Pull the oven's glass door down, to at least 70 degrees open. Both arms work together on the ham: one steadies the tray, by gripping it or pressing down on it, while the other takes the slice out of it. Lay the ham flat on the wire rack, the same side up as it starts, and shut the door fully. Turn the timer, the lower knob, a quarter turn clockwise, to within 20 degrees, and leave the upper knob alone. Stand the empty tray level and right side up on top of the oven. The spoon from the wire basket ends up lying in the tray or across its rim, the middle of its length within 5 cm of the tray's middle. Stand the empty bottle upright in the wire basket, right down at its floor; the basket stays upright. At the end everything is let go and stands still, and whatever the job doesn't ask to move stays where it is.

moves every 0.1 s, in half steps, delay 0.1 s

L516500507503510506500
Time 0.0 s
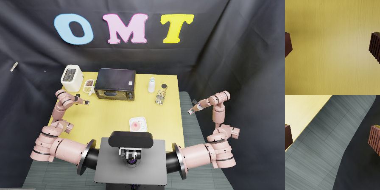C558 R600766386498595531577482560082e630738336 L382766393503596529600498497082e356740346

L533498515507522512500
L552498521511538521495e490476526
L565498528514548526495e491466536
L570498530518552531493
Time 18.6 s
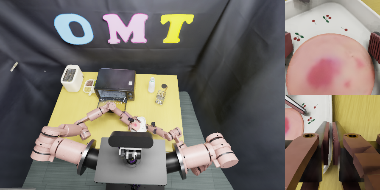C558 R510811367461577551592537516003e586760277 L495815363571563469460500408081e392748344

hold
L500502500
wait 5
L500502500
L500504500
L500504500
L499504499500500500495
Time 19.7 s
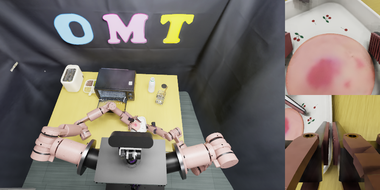C558 R510811367461577551592536516003e586760277 L496815363572563469460500408081e392748344

L497502500500500500491
L496502502500500500491
L496502502500500500488
L494502500501502501492
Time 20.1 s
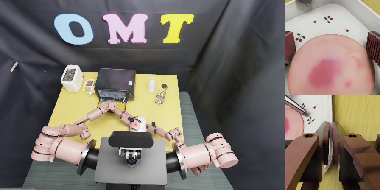C558 R510811367461577551592536516003e586760277 L496814364572562469461500408076e392748344

L494500500500500500489
L494502500500500500490
L494502500500500500484
L494500500500500500485
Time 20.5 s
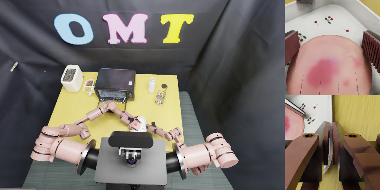C558 R510811367461577551592536516003e586760277 L495814364573562470461500408068e391748344

L493498502501500501473
L492498503501500501478
L492500503500502500468
L489502500500502503478
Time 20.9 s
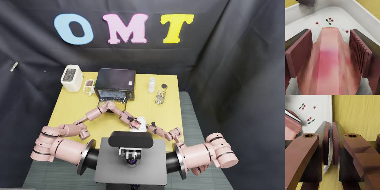C558 R510811367461576551592536516003e586760277 L495812364573562470461501408040e390748344

L492496500500500503464
L479514494500504506476
L492504500501502501484
L496502502500500500482
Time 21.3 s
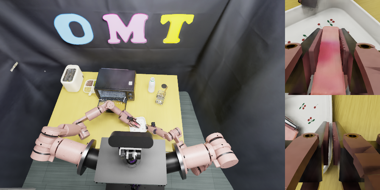C558 R509811367460576551592537516004e586760277 L494811364572562469461500408018e389748344

L497504500500500500482
L497504500501500501482
L500500500500500500490
hold
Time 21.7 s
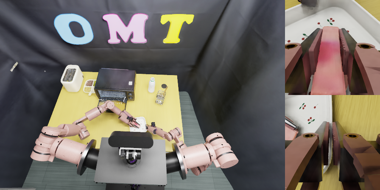C558 R509811367460576551592537516004e586760277 L493812364572562469461500408018e389748344

L500500500
L500498500
hold
hold
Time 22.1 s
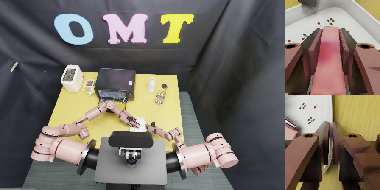C558 R509811367460576551592537516004e586760277 L493811365572562469461500408018e389748344

hold
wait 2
L500474500501500501505
L500446500
L489428506501494499500
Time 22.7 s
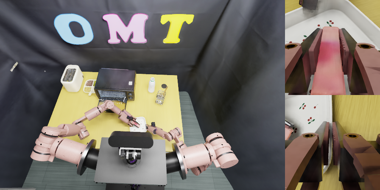C558 R509810367460576551592537516004e586760277 L493808364572563469461500408018e387748344

L475422515501488496500
L442432536504470490500
L413438555507454487500
L394446560507446487500
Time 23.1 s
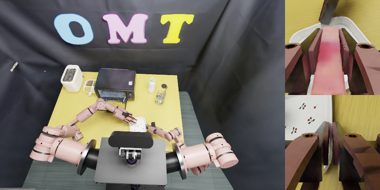C558 R509810367460576551592537516004e586760277 L484792370579559483477503403018e375751338

L390448564505444486500
L389452563505444486500
L389454566505442486500
L395474574507438484500
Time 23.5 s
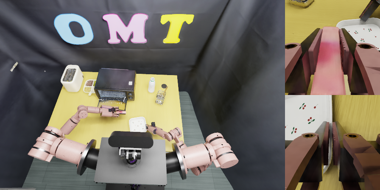C558 R509810367460576551592537516004e586760277 L461780385584550521520508402018e360757314

L399494581507434484500
L404508580505434483500
L408512581506434481500
L418516579505436483500
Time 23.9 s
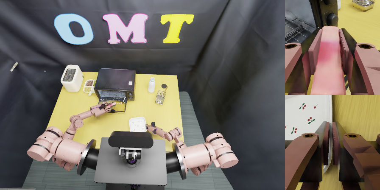C558 R509810367460576551592537516004e586760277 L440778404568538562565509424018e369760291

L426514579505440483500
L460514575502456486500
L490518572501470490500
L512514572503480494500
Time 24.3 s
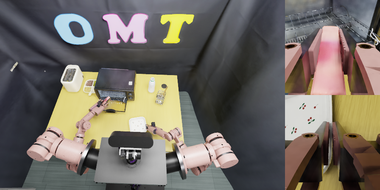C558 R509810367460576551592537516004e586760277 L427782420543530585589503454018e392760283

L523516569501486496500
L523512557501490496500e527498547
L520510549501494496500e513500539
L517512538
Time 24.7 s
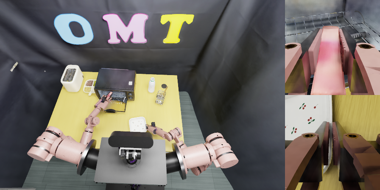C558 R509810367460576551592537516004e586760277 L430786433535528589593500464019e403759293

L512508534
L511508529
L509508528
L506504517
